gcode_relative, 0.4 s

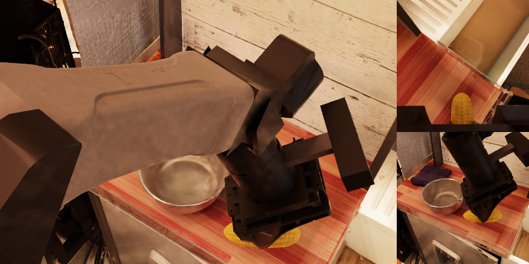R 299 -76 50, 18 -40 -90, -80 -59 10, 26. Camera 43 -160 608, 49 32 -81, 55 -83 0

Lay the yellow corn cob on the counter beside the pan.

G91 G1 X-1.3 Y0.0 Z-15.7 A0.1 B-0.6 C0.4 S0.0
